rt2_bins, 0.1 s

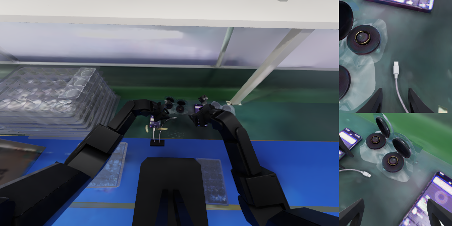R 479 -119 119, 60 41 -68, 57 -82 0, 74. L 497 32 48, 12 -69 -71, -99 -17 1, 30. Base. Camera 218 26 569, 49 0 -87, 1 -100 1

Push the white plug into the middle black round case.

0 128 128 128 128 128 128 66 128 127 128 127 128 127 180 128 128 128
